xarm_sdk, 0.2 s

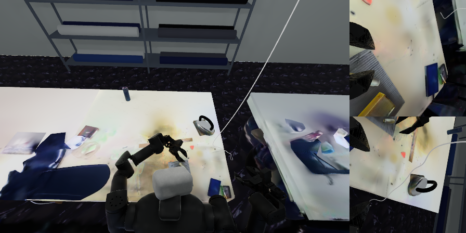R 275 -447 258, 76 30 -57, 39 -92 3, 92. L 420 -110 59, -34 -66 -67, -90 44 2, 40. Camera -61 -7 1185, 64 -1 -77, 1 -100 2
right.set_servo_cartesian([274.8, -446.7, 257.7, 176.6, -55.0, 25.8])
right.set_gripper_position(850)
left.set_servo_cartesian([420.2, -110.2, 59.1, 178.1, -47.7, -114.7])
left.set_gripper_position(368)

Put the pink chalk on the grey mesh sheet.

left.set_servo_cartesian([454.2, -127.4, 61.1, 178.3, -46.5, -100.9])
left.set_gripper_position(447)
